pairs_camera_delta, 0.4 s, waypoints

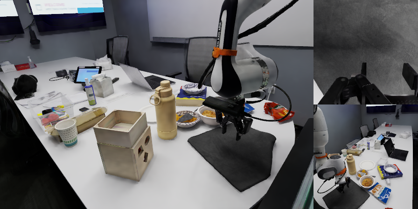R 292 120 714, 10 90 43, -58 -29 76, 59. Camera 495, -9 -90 -42

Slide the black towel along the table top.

position x=+38 y=+25 z=+32 rotation rx=-0.2 ry=+4.5 rz=+2.6 grip=+1
